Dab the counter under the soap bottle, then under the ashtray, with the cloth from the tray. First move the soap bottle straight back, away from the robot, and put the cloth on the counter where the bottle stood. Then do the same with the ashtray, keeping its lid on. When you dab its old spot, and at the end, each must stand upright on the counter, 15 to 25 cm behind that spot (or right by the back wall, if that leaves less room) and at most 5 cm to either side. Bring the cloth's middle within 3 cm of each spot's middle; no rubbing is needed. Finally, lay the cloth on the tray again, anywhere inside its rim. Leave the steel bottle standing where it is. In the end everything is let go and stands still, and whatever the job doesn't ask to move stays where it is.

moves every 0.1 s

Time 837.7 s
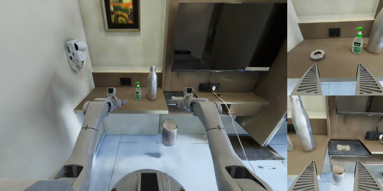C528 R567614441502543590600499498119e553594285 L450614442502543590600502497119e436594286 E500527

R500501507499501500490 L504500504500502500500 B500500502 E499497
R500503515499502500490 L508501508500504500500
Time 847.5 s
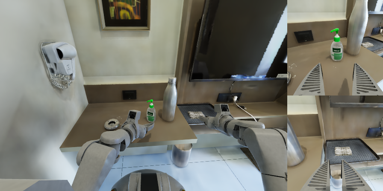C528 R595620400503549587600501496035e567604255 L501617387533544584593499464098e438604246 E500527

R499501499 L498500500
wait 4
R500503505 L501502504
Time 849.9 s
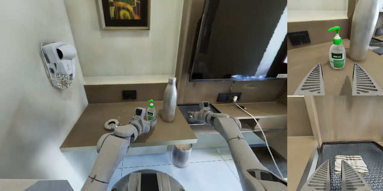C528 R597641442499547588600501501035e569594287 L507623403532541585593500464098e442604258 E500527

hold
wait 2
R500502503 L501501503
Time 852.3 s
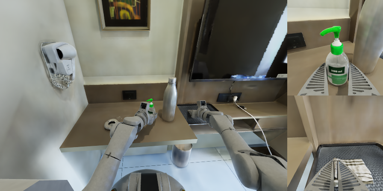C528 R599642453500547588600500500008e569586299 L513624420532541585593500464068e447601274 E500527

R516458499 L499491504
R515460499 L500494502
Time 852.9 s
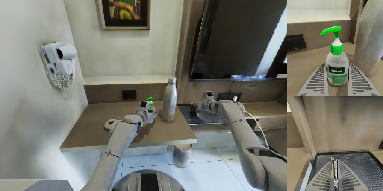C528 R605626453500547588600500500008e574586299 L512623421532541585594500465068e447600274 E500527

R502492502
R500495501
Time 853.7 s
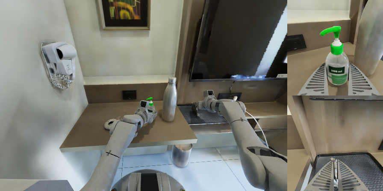C528 R605625453500546589600501500008e574585299 L512622421532541585593500464068e447600275 E500527

hold
R500500500 L500500505
L500499511
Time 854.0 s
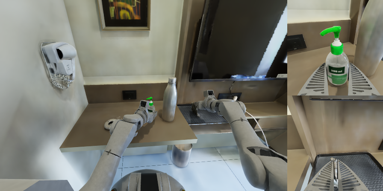C528 R605625453500546589600501500008e574585299 L512623422532541585593500464068e447600276 E500527

R497493500 L499499524
R493487500500499500492 L499498535
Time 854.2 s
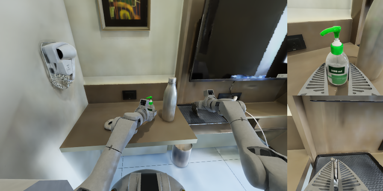C528 R605623453500546589600501500008e574585299 L512623427532541585593500465067e448598280 E500527

R485474501500497500492 L497497545
R477464502500495500492 L497495552
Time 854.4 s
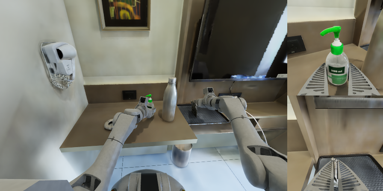C528 R603620453498547588600501501008e574585299 L512624434532541585593500464067e448596286 E500527

R470451503500493500492 L497494555
R467446503501492499492 L497493555
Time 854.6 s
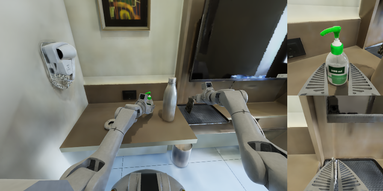C528 R595609453493547588600501507008e575583301 L511624447532542585593500465067e449588297 E500527

R465443503502492499492 L497496548
R463445502502492500492 L497497542
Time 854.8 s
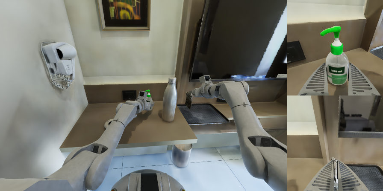C528 R588598453488546588599501513008e575581304 L510624456532541585593500465067e449582305 E500527

R460445503502492500492 L499500530
R459446503502492500492 L499501521
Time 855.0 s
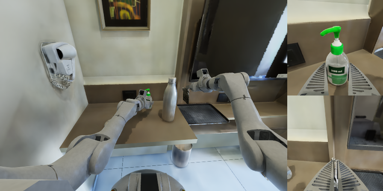C528 R579588454483545588598501519008e575578307 L510625461532541585593500465067e450577310 E500527

R457448503503491500492 L500502511
R456449503504491500492 L500501506
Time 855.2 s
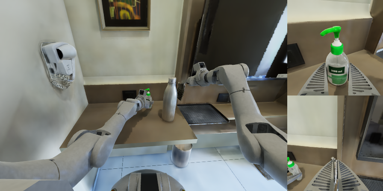C528 R571578454477543587597501525008e575575310 L510625463532541585593500464067e450574312 E500527

R454452502504492501492 L500501502500500500535e497493505
R450454501505492501492 L500500501500500500535e496496503
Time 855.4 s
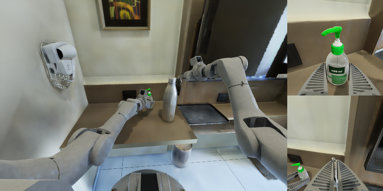C528 R564571455473541587596501529008e574572312 L511625463533541585593499464071e450573313 E500527

R446459497506491501492 L491500496500499501531
R444463494506491502492 L491499489500499501506
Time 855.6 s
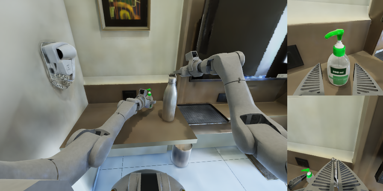C528 R551561454466537587593501536008e571571313 L510624462533540585593499464101e449575311 E500527

R443471487506491503492 L485501475
R441477481507491503492 L480502464
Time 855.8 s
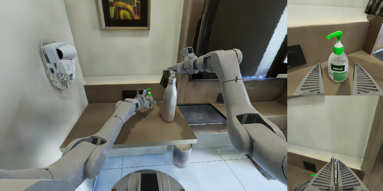C528 R540554452460532586591501542008e568572313 L508622457533540586593499464101e446581306 E500527

R444491471506492503492 L471504453500496501495
R448499464505493503492 L465504446500494501495
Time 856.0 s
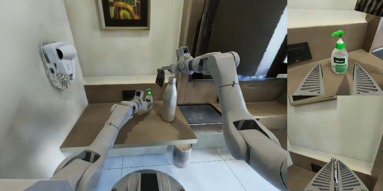C528 R529552446455526585588501547008e565576310 L503620448531539587594499467097e443589296 E500527

R456514459503495502492 L459506443499493501490
R462527456501496501492 L455507443500491501493
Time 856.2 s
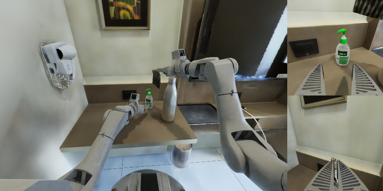C528 R521554437452524584587501550008e563582304 L495619437526538588596499472090e441595285 E500527

R472542458498497499492e498532463 L455508443500490501488
R480551463496498498492e502528463 L456509442500491501492
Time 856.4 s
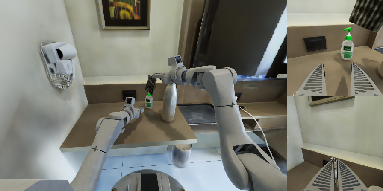C528 R516561430450525583586501551008e562588297 L486619427521538590598499478081e439600272 E500527

R491561472494500496492 L454510443500491501488
R495565477492501495492 L454512443500490501492
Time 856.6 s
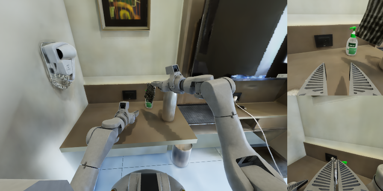C528 R514570425450528582585501552008e562592292 L479619419516537592598499483075e438602263 E500527

R503566485491502495492 L455515443500490501487
R506567489491502494492 L455515444501490501492
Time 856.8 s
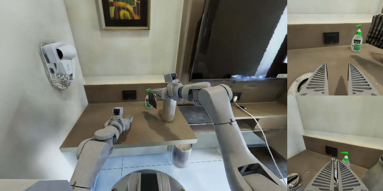C528 R514586422452536580586501551008e563595286 L468622405508536593600499491064e437603247 E500527

R503564491492502494492 L455520446501491501488
R497557490493502495492 L456524447500491501492
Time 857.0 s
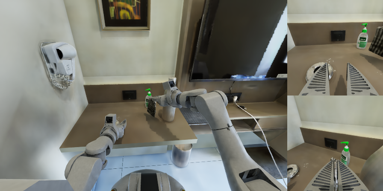C528 R514598420455543578587501549008e563597283 L459625395502535594600499498055e436602234 E500527

R485547486495501497492 L461525453500492501490
R473538482497500499492 L466524458500493501494
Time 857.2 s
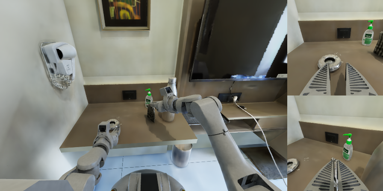C528 R512605418456546577587501549008e561598280 L453628389498534594600499502050e436600226 E500527

R468528481 L476519470500495501495
R468523481 L484515480500497501500
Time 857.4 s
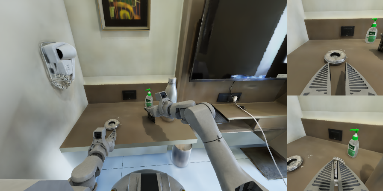C528 R504612413456547577587501549008e557600275 L447632382495534594600500506046e435597218 E500527

R477515486 L491509490
R485509490 L497505495
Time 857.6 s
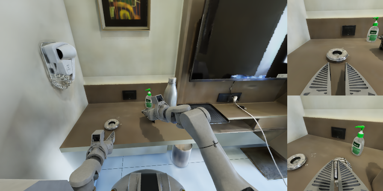C528 R500614411456547577587502549008e555600272 L446633381494534594600500506045e435597217 E500527

R493503495 L499502498
R496501498 L499502499
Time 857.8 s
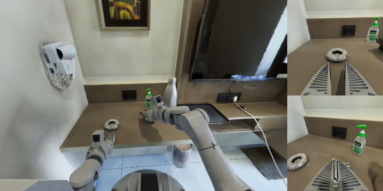C528 R499615410456547577587502549008e555601271 L446633380494534594600500506045e435597216 E500527

L499502499
L499501499
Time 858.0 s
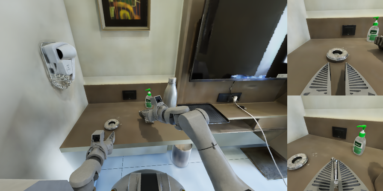C528 R499615410456547577587502549008e555601271 L446633380494534594600500507045e435597216 E500527

hold
hold
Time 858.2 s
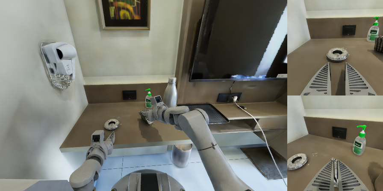C528 R499615410456547577587501549008e554601271 L446633380494534594600500507045e435597216 E500527

hold
hold
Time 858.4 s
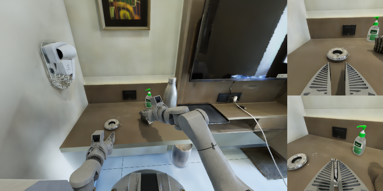C528 R499615410456546577587501549008e554601271 L446633380493534594600500507045e435597216 E500527

hold
hold
R498504498
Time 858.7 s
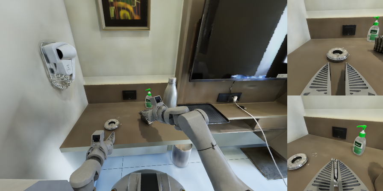C528 R499615410456546577587501549008e554601270 L446633380493534594600500507045e435597216 E500527

R495508497
R490517494
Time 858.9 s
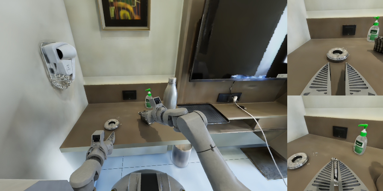C528 R497617409456546577587501549008e554601269 L446633380493534594600500507045e435597216 E500527

R486525491
R481532488
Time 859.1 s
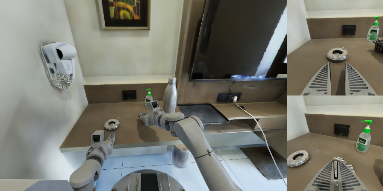C528 R495621408456546577587501549008e553602267 L446633380493534594600500507045e435597216 E500527

R478535486
R476530485
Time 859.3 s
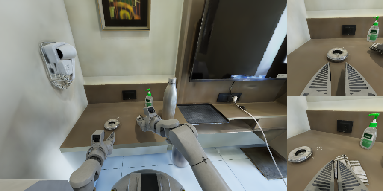C528 R489629405456546577587501549008e551602262 L446633380493534594600500507045e435597216 E500527

R475524484
R482514489
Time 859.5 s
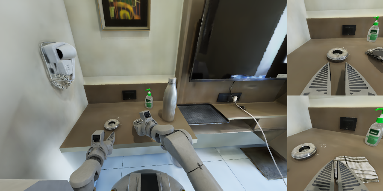C528 R484633402456546577587501549008e549603259 L446633380493534594600500507045e435597216 E500527

R490507493
R505502502
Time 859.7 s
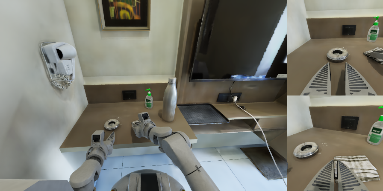C528 R483634401456546577587501549008e549603258 L446633380493534594600500507045e435597216 E500527

R515501508
R526500515
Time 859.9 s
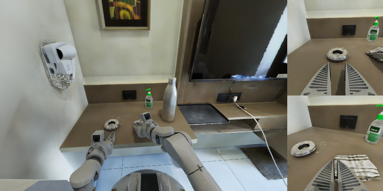C528 R487635403456547577587501549008e550603259 L446633380493534594600500507045e435597216 E500527

R529497518
R528497518
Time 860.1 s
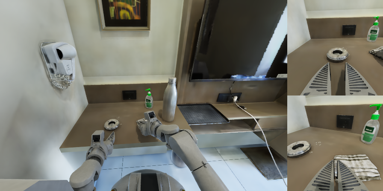C528 R492635406456547577587501549008e553603261 L446633380493534594600500507045e435597216 E500527

R524497516
R517497511
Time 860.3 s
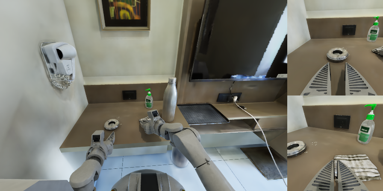C528 R497636408456547577587501549008e555603262 L446633380493534594600500507045e435597216 E500527

R512496508
R506496505
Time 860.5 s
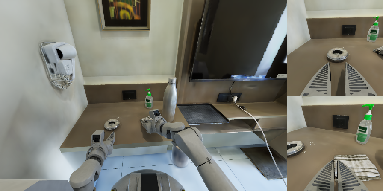C528 R498635409456547577587501549008e556603263 L446633380493534594600500507045e435597216 E500527

R503497504
R501497502
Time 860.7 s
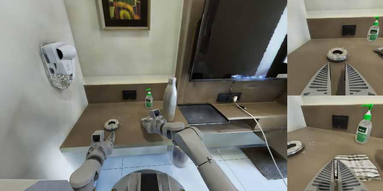C528 R499635409456547577587501549008e556603263 L446633380493534594600500507045e435597216 E500527

R501496502
R501496502
R501496502
R501497501
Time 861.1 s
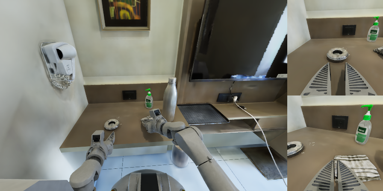C528 R499635410456547577587501549008e556603264 L446633380493534594600500507045e435597216 E500527

R500498501
hold
